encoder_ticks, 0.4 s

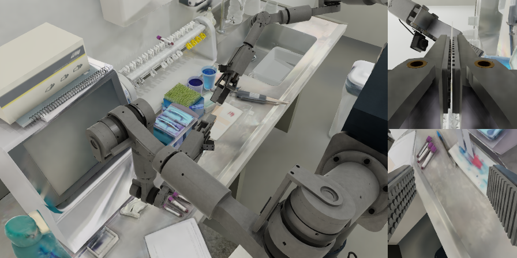R joints -54 52 51 -96 105 49 -8, 444 -95 189, 3 81 -59, 67 -45 -59, 52. L joints -8 81 75 -95 74 92 -92, 398 14 206, 16 -99 0, 1 0 -100, 1. Camera 15 649 961, 39 -55 -73, -82 -58 0
1438,2637,2631,951,3242,2604,1959,52,1958,2969,2905,972,2894,3099,1004,1

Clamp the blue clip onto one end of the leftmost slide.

1281,2654,2694,927,3312,2486,1929,53,1958,2969,2905,972,2894,3099,1004,0
